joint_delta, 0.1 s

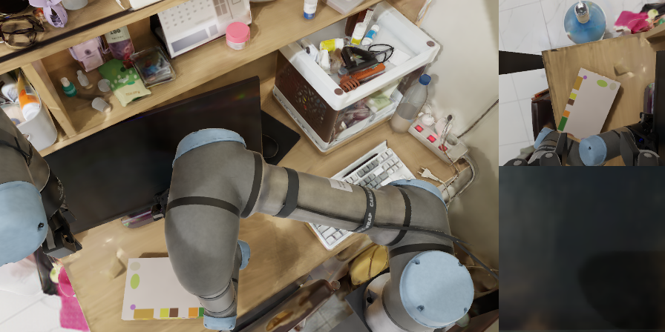R joints -35 -159 -113 33 43 49, 593 -27 40, 81 -13 -58, -15 -99 1, 50. L joints -89 -78 -107 -90 91 -81, 384 179 493, -7 1 -100, 99 -16 -7, 52. Camera 36 52 1127, 42 -26 -87, -53 -85 0

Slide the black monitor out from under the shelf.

R523508468513485528460 L500500500500500500499
